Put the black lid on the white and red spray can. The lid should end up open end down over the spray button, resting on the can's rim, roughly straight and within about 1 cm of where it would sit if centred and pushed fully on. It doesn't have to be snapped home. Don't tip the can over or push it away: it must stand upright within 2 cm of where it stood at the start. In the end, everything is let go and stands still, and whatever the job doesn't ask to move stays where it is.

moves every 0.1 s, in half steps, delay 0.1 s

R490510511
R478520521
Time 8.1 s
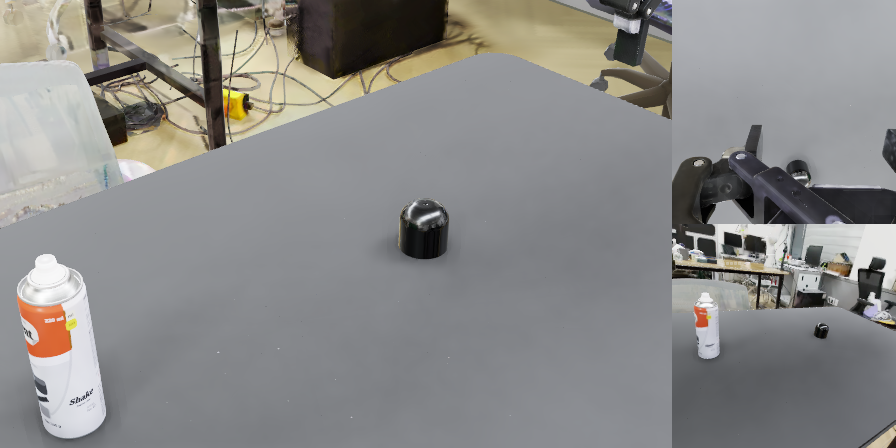C532 R565581433496600495421493439088e591480324

R462534538
R445546552502500498500
R447544552
R444546558
R441548564
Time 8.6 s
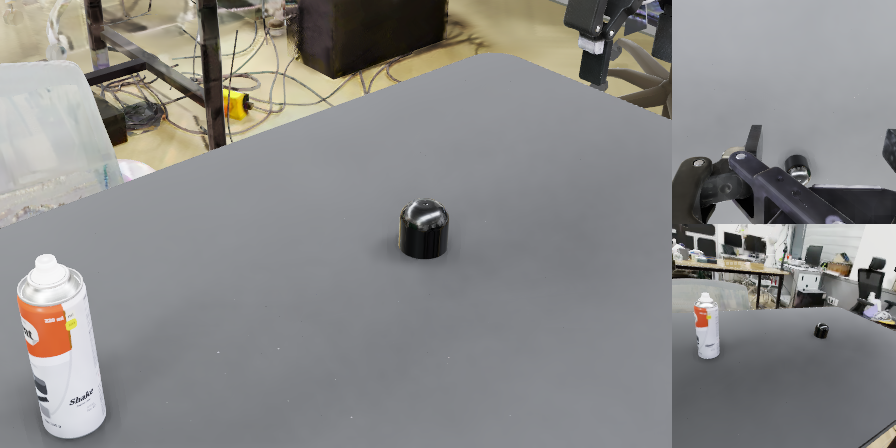C532 R559588438496600496422495438088e588479331

R439548567502504498500
R436554569
R434556571
R434558569
R436560571500504498500
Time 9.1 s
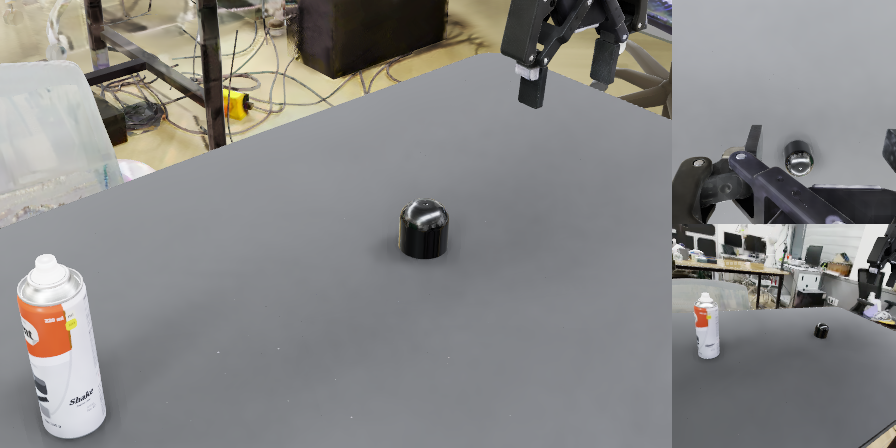C532 R549597447497600497422496437088e579479345

R436562571
R438562569502504498500
R438564569
R439566567502504498500
R439566565
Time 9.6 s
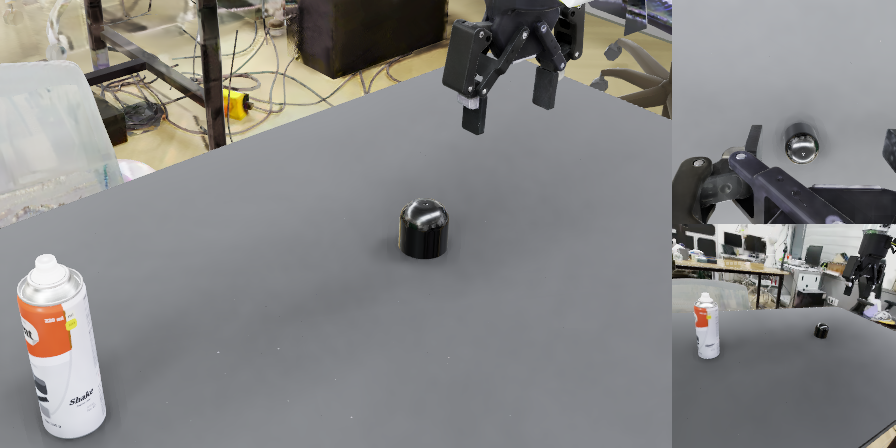C532 R539609457499600498422498437088e568483359

R439570563502504498500
R441574564
R444574562504504499500
R449576555
R456572548
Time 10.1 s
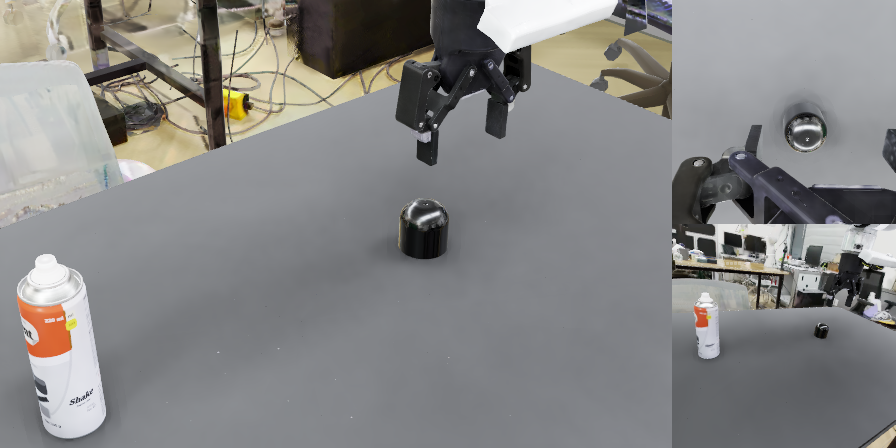C532 R530622466500600499422500437088e559490372

R463562539
R470552534
R473540530
R478528525
R480522521
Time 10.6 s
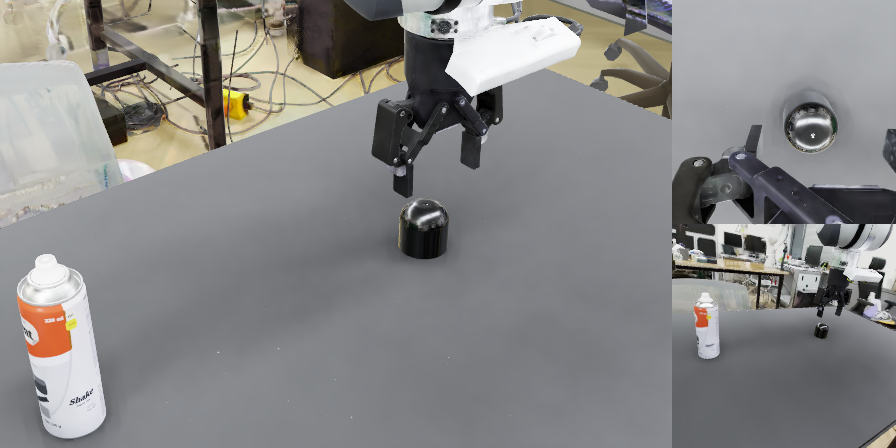C532 R526633471502600500422501437088e553497379

R485520516501504504500
R486518514501504504500
R488520512
R488520512
R488518512
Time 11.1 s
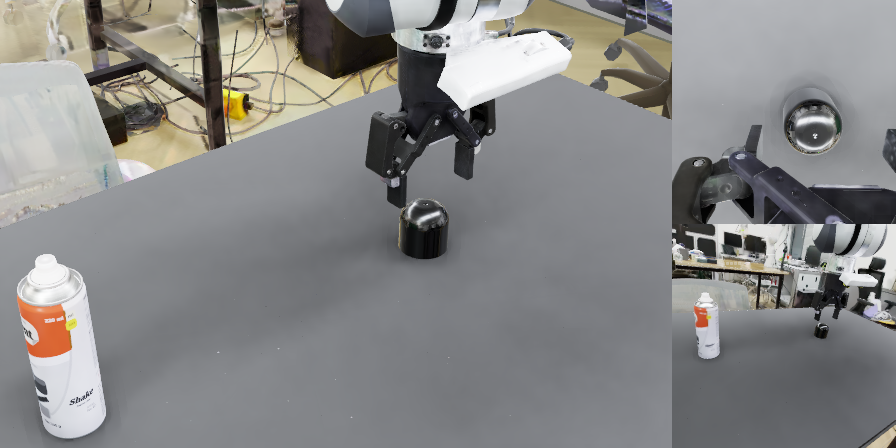C532 R525636472502600500422501438088e551499382

R490514511
R490508511
R492502511
R492500511
R491500509
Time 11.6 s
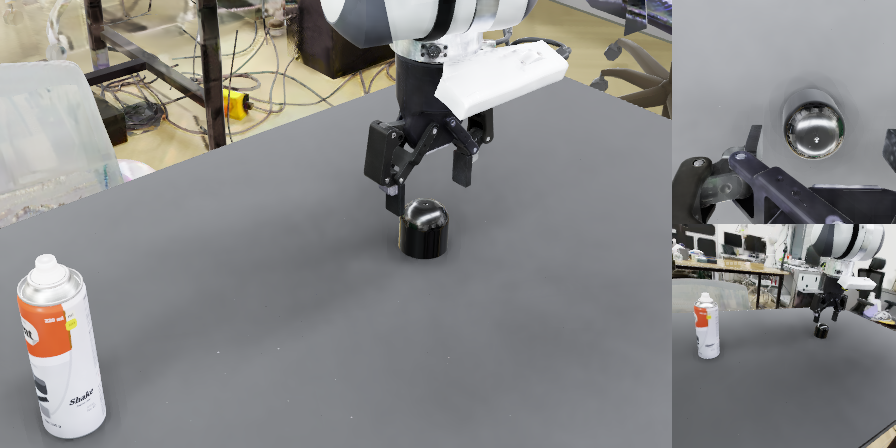C532 R525638472502600500422501438088e550501383

R491500509
R493500507
R495500505
hold
hold
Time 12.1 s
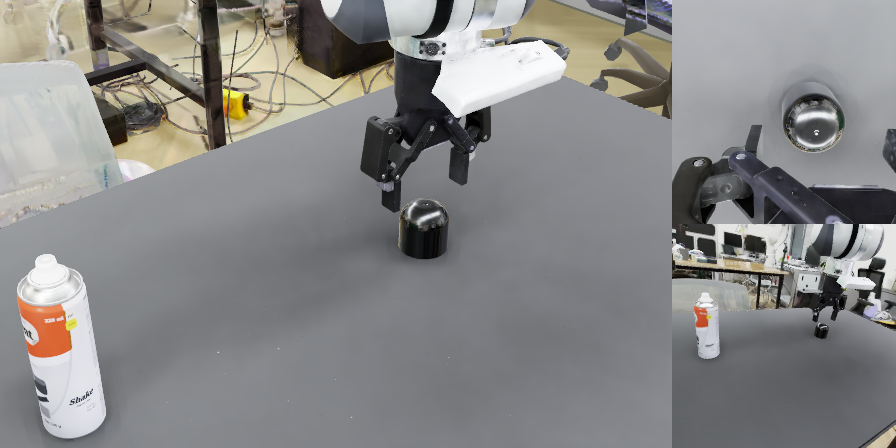C532 R523638473500600500421500439088e550501383

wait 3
R502512502
R503526505
R503538505
R504542503
R502536502
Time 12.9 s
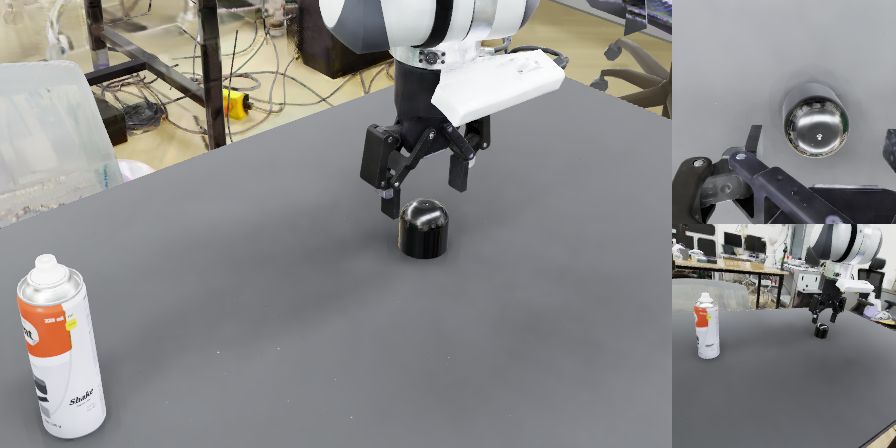C532 R524641474500600501420500439088e550503385

R501528504
R499522504
R499518504
R500512502
R500512502
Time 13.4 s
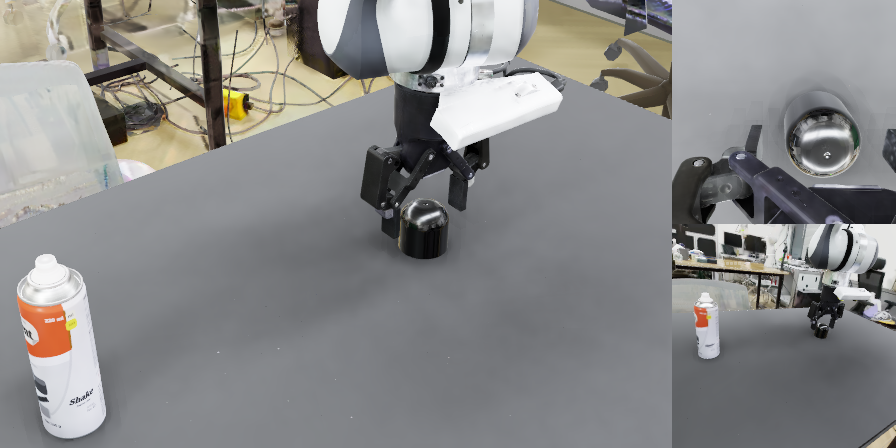C532 R524647474500600500420500440088e549506387

R500514502
R500512502
R500512502
R502508502
hold
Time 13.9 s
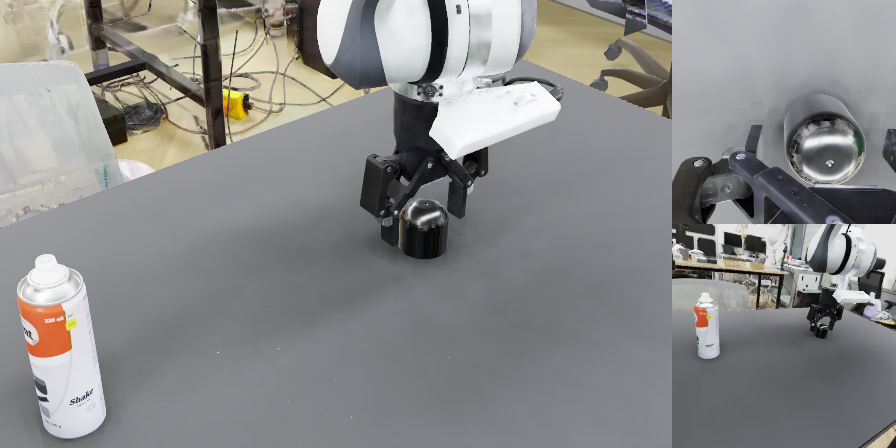C532 R524649474500600500420500440088e548507388

R502500500500498500460
R500498500500498500460
R500498500500498500460
R500498500500498500460
R500500500500498500460
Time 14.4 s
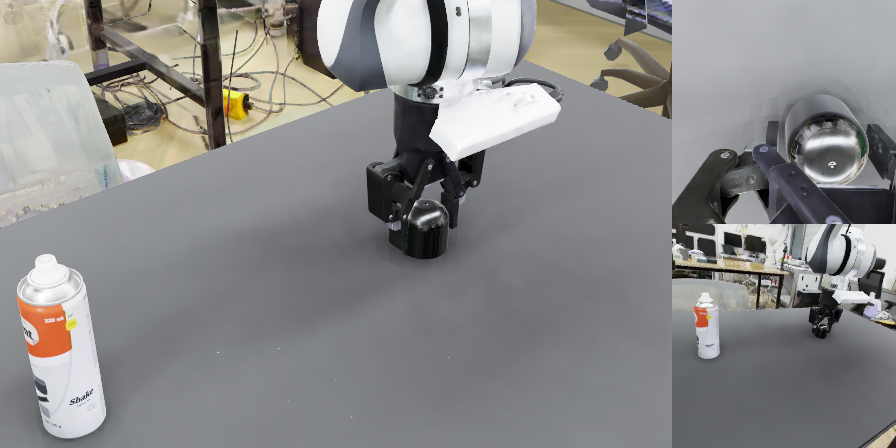C532 R524649474500600501421500439062e548507389

R500500498500500500460
R500500498498500500460
R500500498498500500460
R500500498498500500460
hold
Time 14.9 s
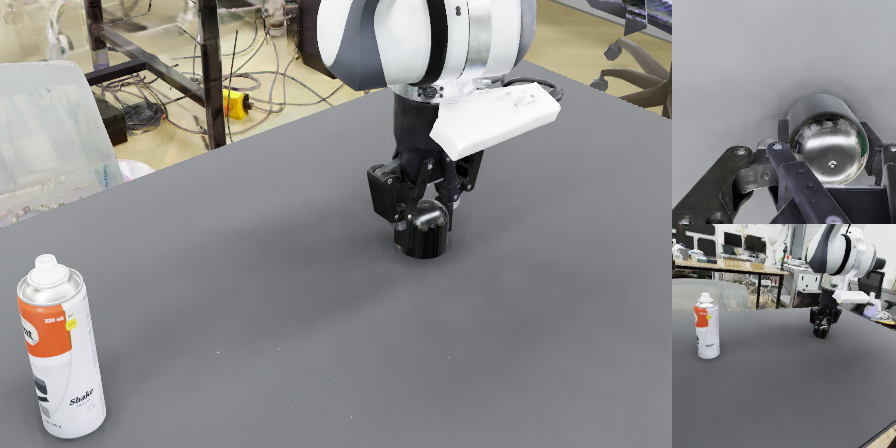C532 R524649474500600501421500439052e548507389

hold
hold
hold
hold
hold
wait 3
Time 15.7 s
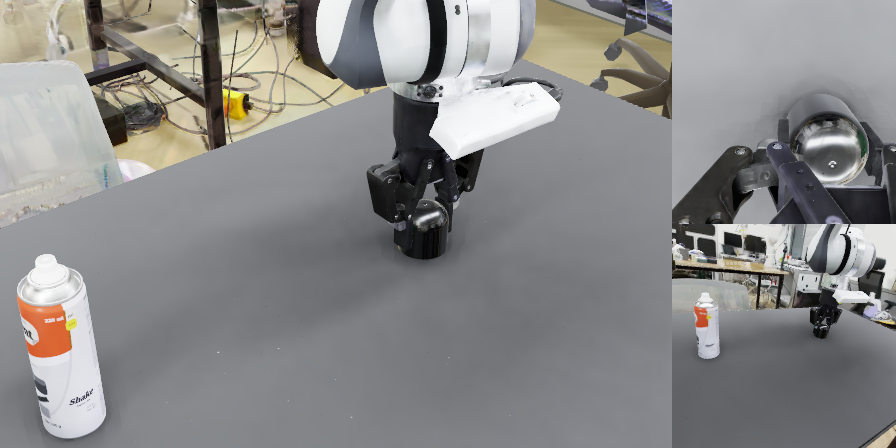C532 R524649474500600500421500439052e548507388

R500482500
R498462498
R486430486
R476398474
R457374451
R444364432
R433370410503502494490
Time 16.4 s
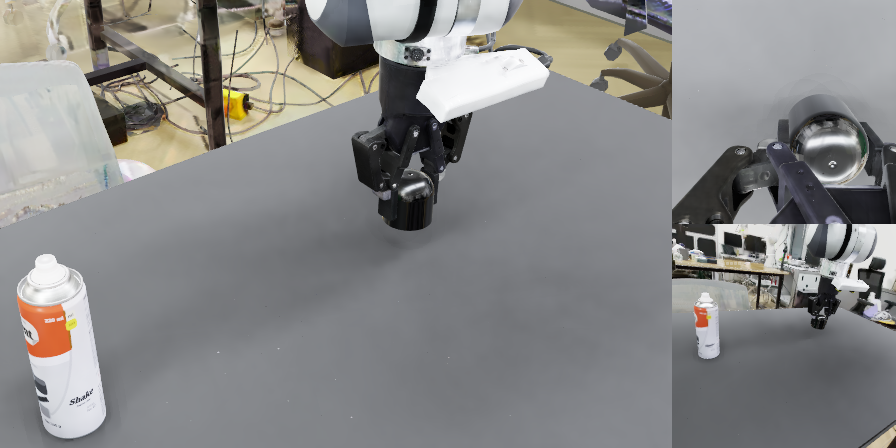C532 R518638473498600499422497438052e549502384

R431382398503504494490
R439404401503504494490
R452424409503504494490
R460438419503504492490
R481458440503504492490
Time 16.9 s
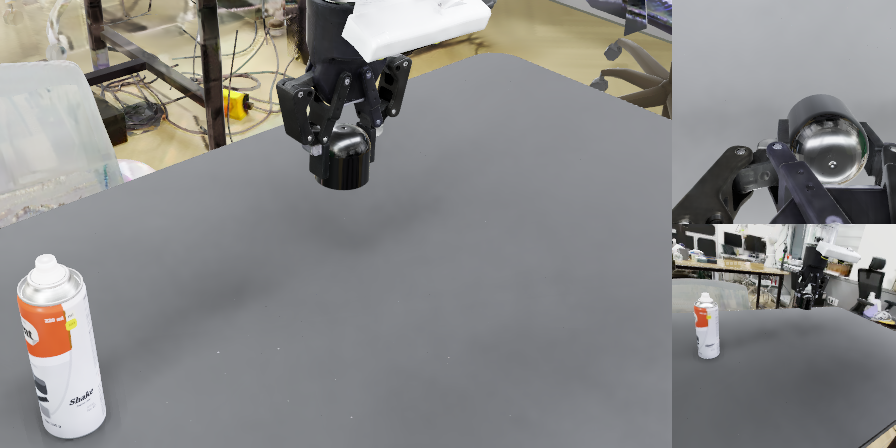C532 R501619459497600499422497437052e551492370

R477462442503504494490
R471464439503504494490
R460460431503504494490
R471466443503504494490
R465464440505504495490
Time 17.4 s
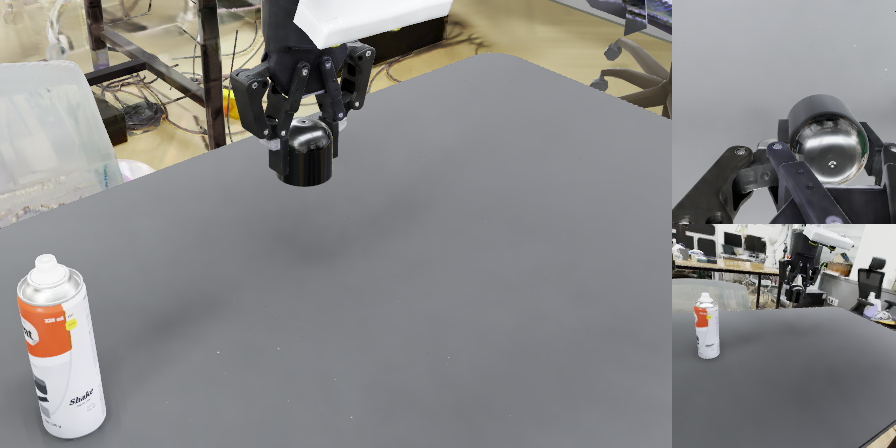C532 R492613450498600498422497438052e551489365

R465466438505504495490
R456464430505504495490
R469472442505504495490
R467472442505504495490
R465474440505504495490
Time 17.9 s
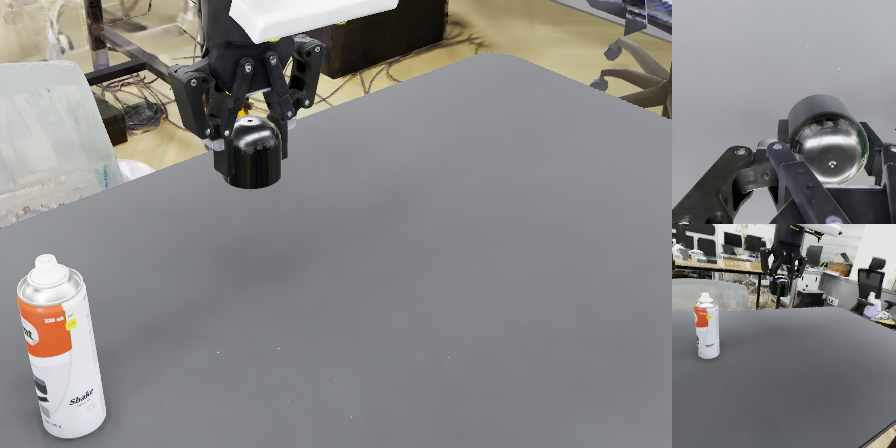C532 R481608440498600498422497438052e551487360

R456474434505504495490
R468478446505504495490
R462478445505504495490
R460478447505504495490
R451478442505504495490
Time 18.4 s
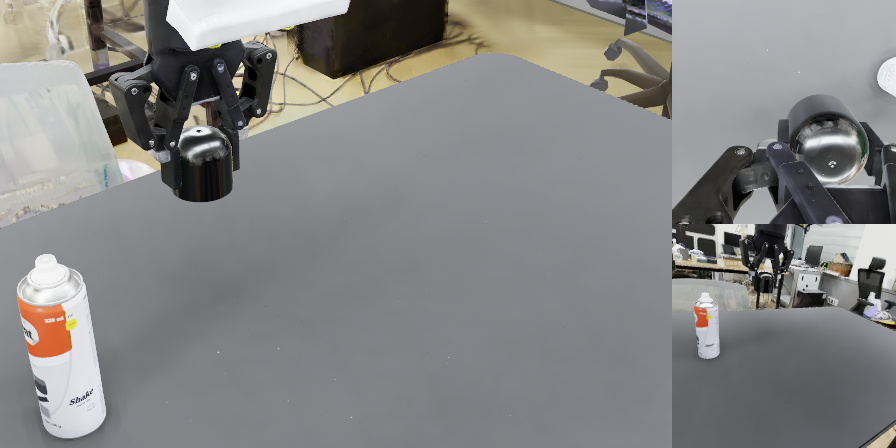C532 R472606430498600497422497438052e550487357

R463482454505504495490
R459484453507504495490
R455486452507504495490
R446488445507504495490
R456492457505504495490
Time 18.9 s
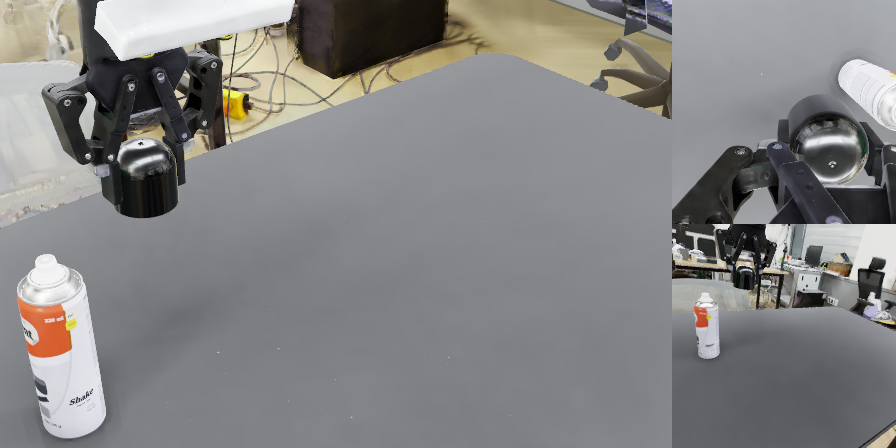C532 R461603420498600497422497438052e548487355

R456496459505504495490
R459502465505504495490
R459504467507504495490
R460506469507504495490
R468506475507504495490
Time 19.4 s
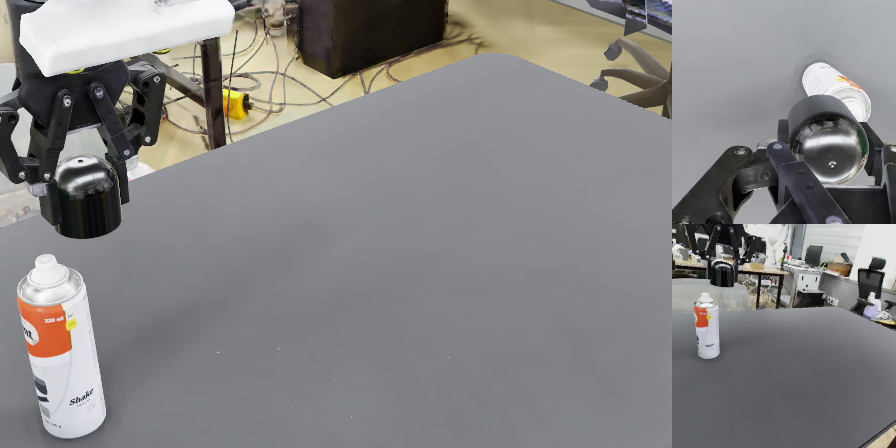C532 R452602411498600497422496437052e546487353

R476504484507504495490
R483504491507504495490
R487502494507506495490
R487502494507506495490
R487504492507504495490
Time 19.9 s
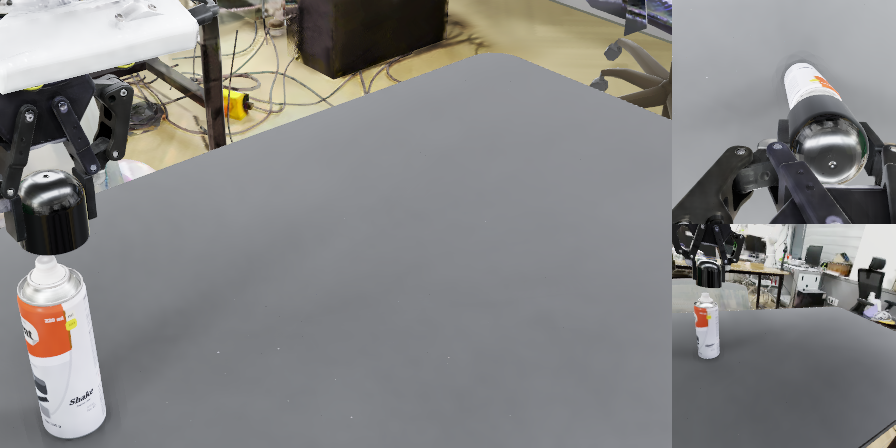C532 R447603407498600497422496438052e543488353

R487504490507504495490
R487504490507504495490
R493504495507504495490
R496502499507504495490
R500502502507504495490
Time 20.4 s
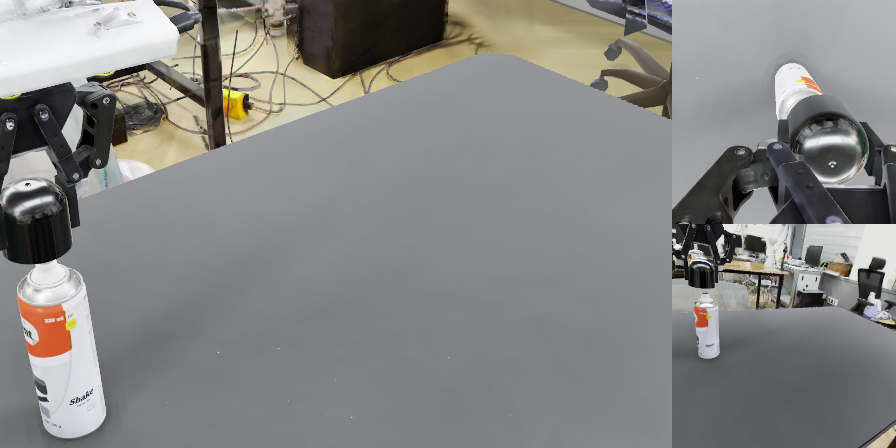C532 R445603404498600497422496438052e542489353

R501500504507504495490
R503500505507504495490
R503500505507504495490
R502502502505502497490
hold
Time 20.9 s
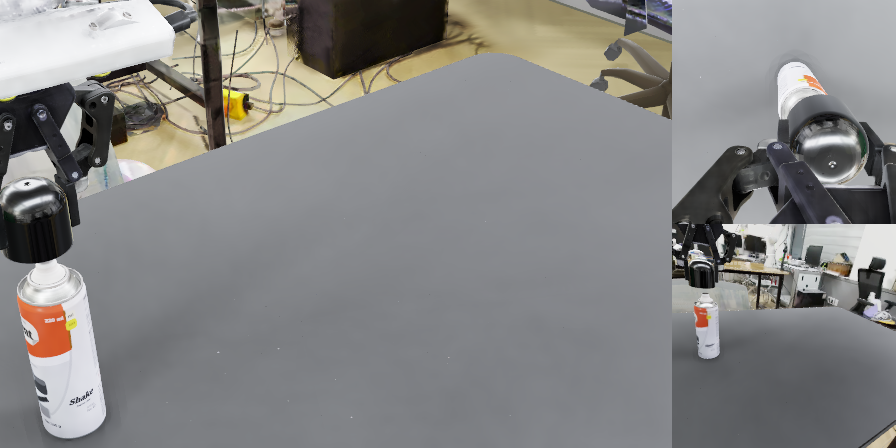C532 R445603405499600499421499438052e542489353

hold
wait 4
R502504502
R501510504
R501514504
R501518506
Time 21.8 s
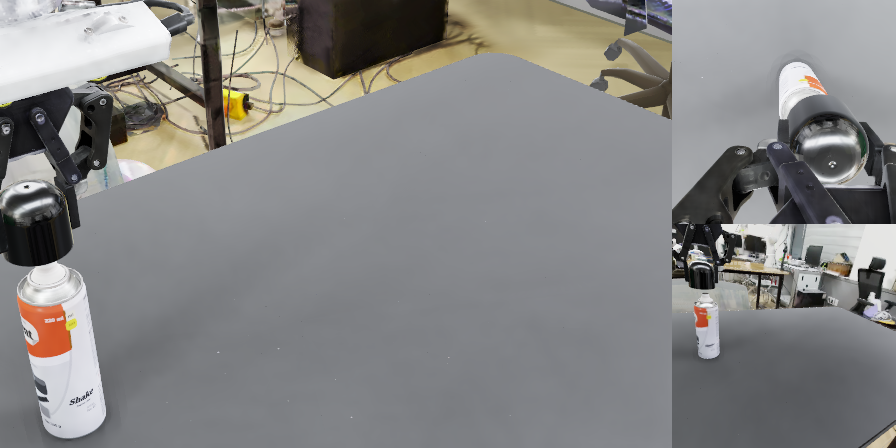C532 R445604405500600500421500439052e541489353

R501520508
R500518510
R498518512
R496520514
R496518512
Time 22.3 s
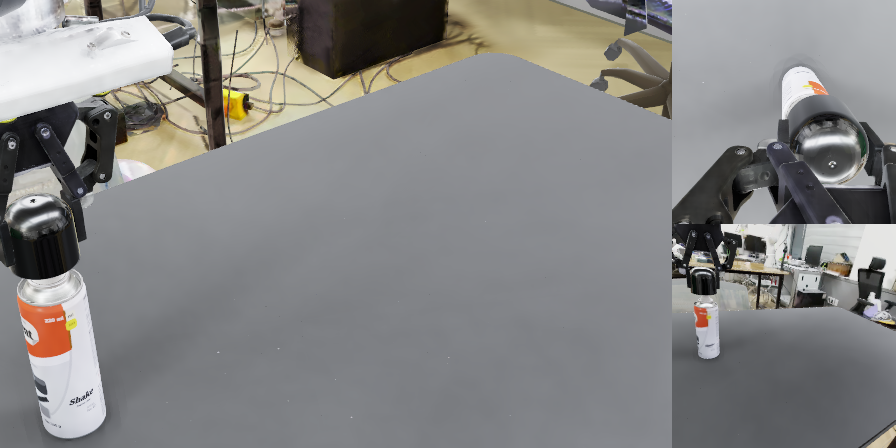C532 R446607405502600499421501439052e540490354

R496520512
R496520510
R496518510
R497520508
R497520508
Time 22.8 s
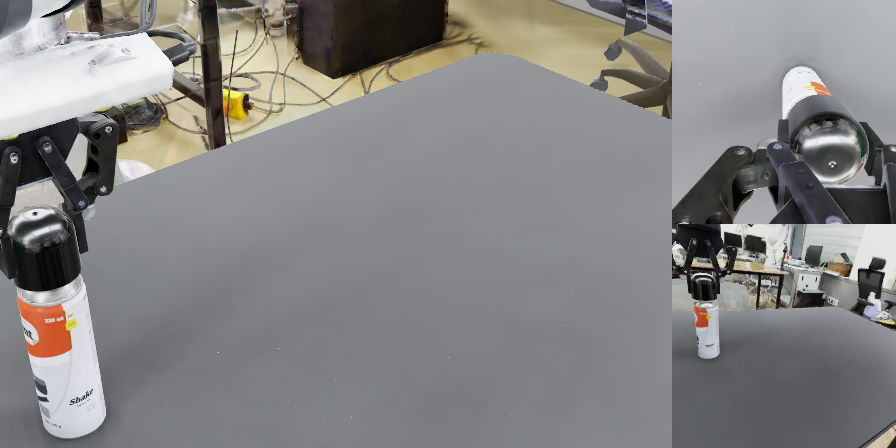C532 R445610405502600499421501439052e539491354

R499520508
R499518506
R499516506
R499516506
R501516506
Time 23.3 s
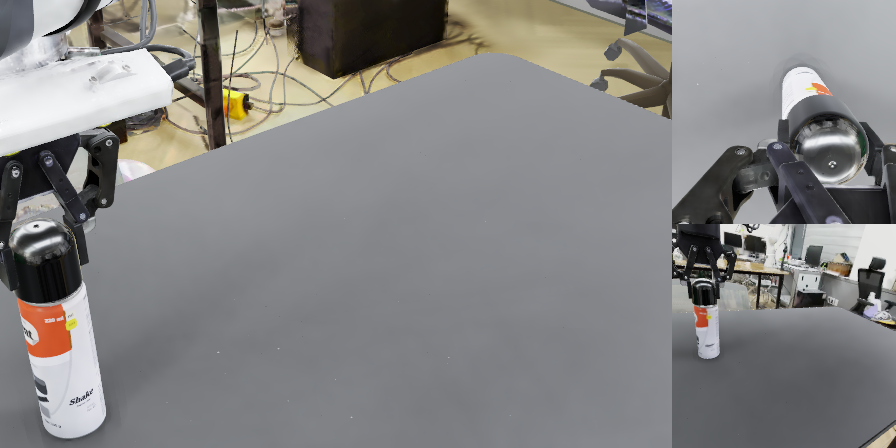C532 R445613406502600499421501439052e537492355

R501518504
R501518504
R503520505
R506524503500500502490
R506530501
